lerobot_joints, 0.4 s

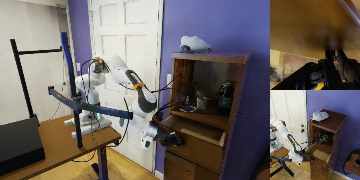R joints -87 45 -4 -86 89 130 -6, 800 142 -447, 47 75 -47, 59 13 80, 14. Camera 1202 -466 77, -75 58 -31, 61 79 0
{"j1.pos": -86.7, "j2.pos": 45.3, "j3.pos": -4.4, "j4.pos": -86.4, "j5.pos": 89.3, "j6.pos": 129.8, "j7.pos": -5.7, "grip.pos": 16}

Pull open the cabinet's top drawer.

{"j1.pos": -88.3, "j2.pos": 47.4, "j3.pos": -5.6, "j4.pos": -83.5, "j5.pos": 88.5, "j6.pos": 128.5, "j7.pos": -6.8, "grip.pos": 41}
